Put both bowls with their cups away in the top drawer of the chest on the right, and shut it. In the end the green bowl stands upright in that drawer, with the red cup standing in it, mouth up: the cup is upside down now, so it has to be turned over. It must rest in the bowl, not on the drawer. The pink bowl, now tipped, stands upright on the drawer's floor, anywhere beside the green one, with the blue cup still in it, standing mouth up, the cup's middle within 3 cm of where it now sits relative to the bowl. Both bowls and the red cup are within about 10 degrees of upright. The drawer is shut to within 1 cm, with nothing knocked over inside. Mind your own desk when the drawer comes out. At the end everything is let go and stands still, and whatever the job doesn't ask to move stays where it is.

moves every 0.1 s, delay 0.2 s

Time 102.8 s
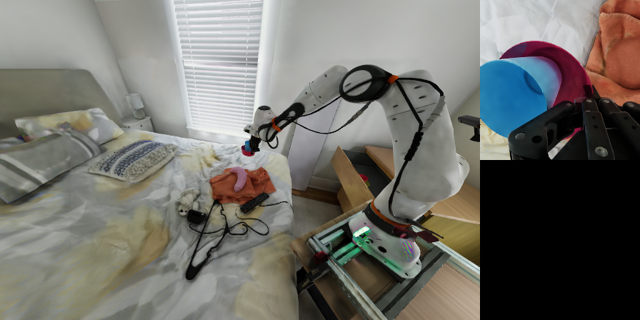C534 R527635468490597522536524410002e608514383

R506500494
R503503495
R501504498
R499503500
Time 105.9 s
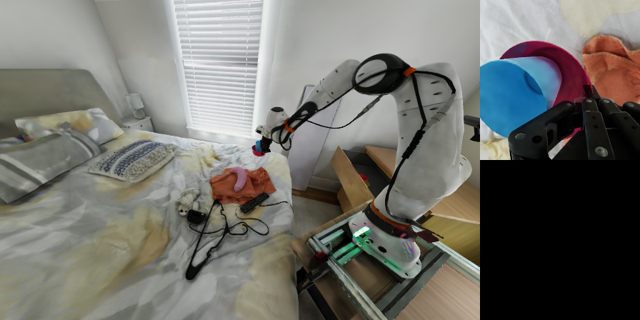C534 R547636467492597524529525408002e615507380

R547493484501503501497
R548493484501502501497
R553493483501503501497
R545493484
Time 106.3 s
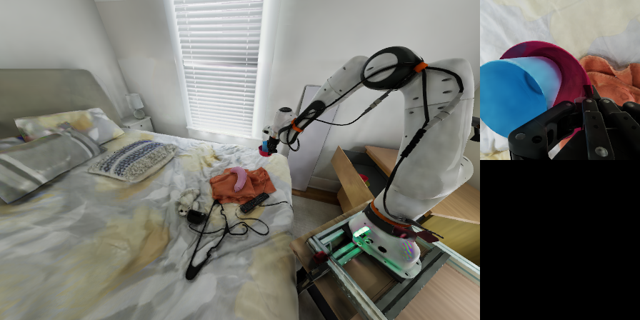C534 R559636466494597525524526406002e620503378

R546493484500502500497
R547493484500502500497
R552493484
R544493485501501501497
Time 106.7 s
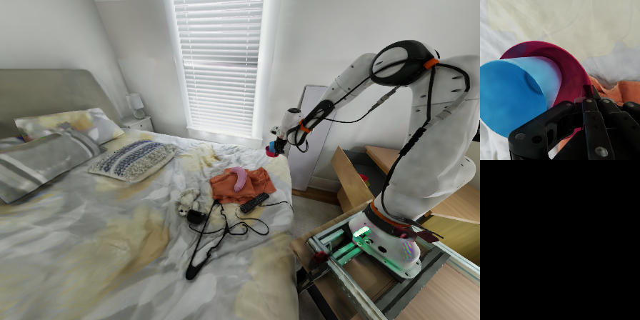C534 R571636464494597525520526405002e624499376

R545493484501501501497
R546493483501502501497
R551494483500502500497
R542493484
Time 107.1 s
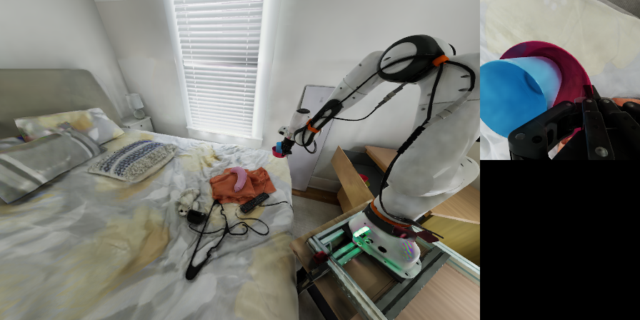C534 R583636463495597525517526405002e629497374

R544493484500502501497
R544494484501503501498
R549495483501503501497
R540495483
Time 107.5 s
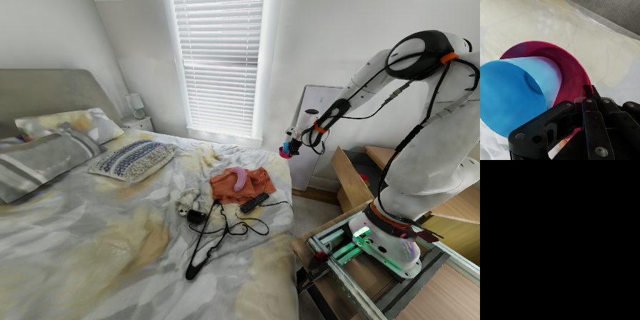C534 R596636462496597525515526404002e633495371

R542495483500502501497
R543494483500503501498
R548495483500504502497
R539494484501503502497
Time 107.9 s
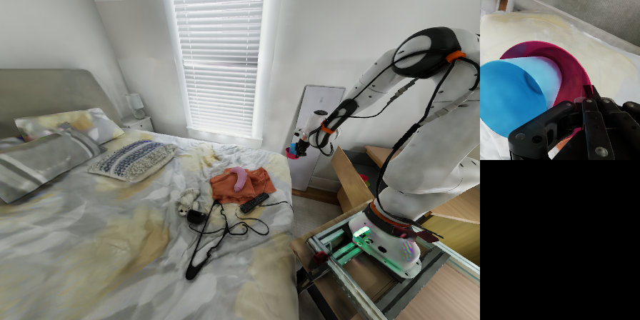C534 R608636460497597526511526404002e637493370

R540495483501503502497
R540496482
R544496481500503501497
R536496483
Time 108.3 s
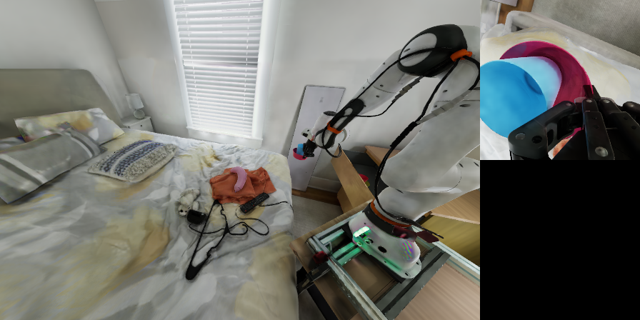C534 R620636459498597526507526404002e641492368

R537496483501503501497
R538496482501503501497
R543497481501503501497
R536496483
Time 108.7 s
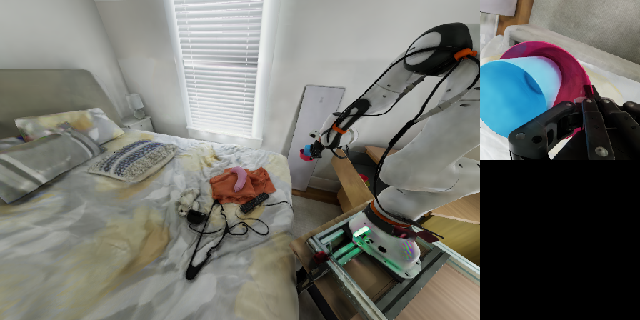C534 R632637457499597526504526403002e645491367

R538497483501503501497
R539497483501503501498
R543498482501503501497
R535497483
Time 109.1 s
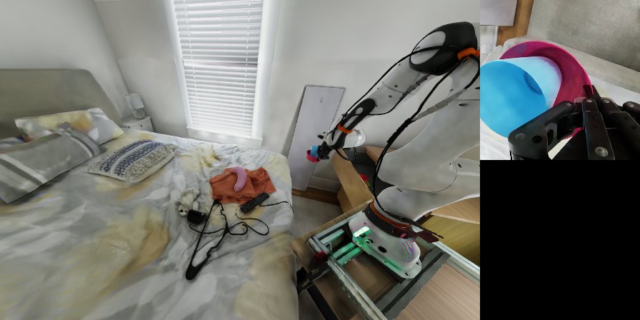C534 R644638454499597526500526403002e649491365

R537498483501503500497
R538499482501503500497
R542500482501503500497
R534499484
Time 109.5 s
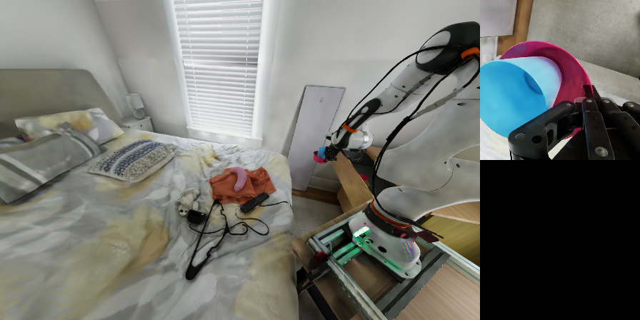C534 R656639452499597526497526403002e654491364

R536501484501503500497
R537502484501503500498
R541504483501504500497
R533504485501503501497
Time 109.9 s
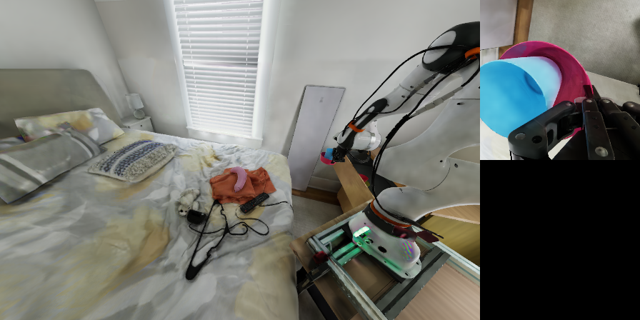C534 R668639449501597526493526404002e658491363

R534506485501503501497
R535506486501503501498
R540507486501503501497
R532505490
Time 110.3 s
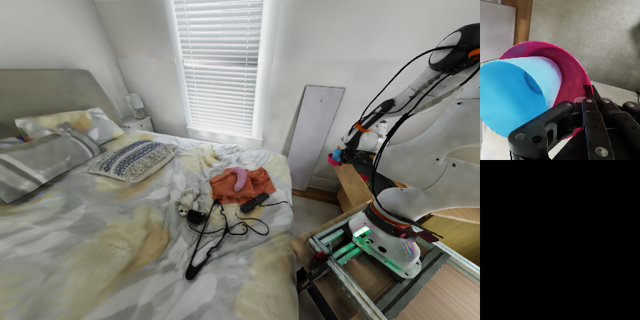C534 R679640446501597526490526404002e663491361

R534506491502502501497
R536506492502503501497
R541507491502503501498
R533506493501503501497
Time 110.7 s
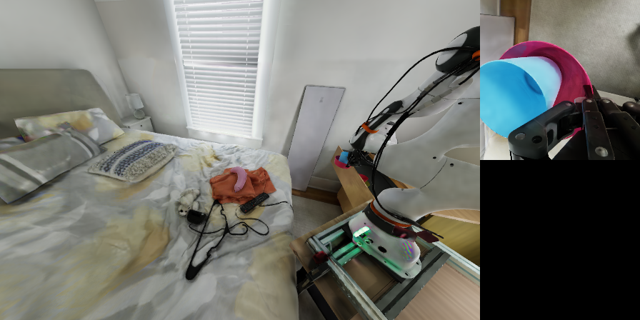C534 R691641442502597526487526404002e668492360

R535507493501503501497
R536508493501503501498
R541508491501503501498
R534507491
